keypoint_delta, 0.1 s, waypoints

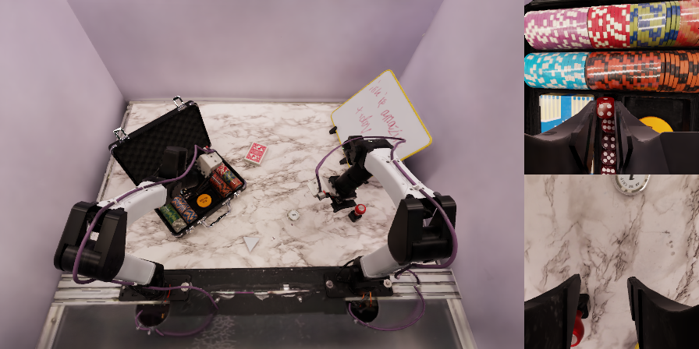R 241 792 370, -44 88 -19, -39 0 92, 48. L -182 836 471, 45 68 58, 66 18 -73, 16. Camera 889, 2 86 51, 100 -2 0

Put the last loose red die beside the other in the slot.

R500500500499500504503501496 L497499511494507491514517469
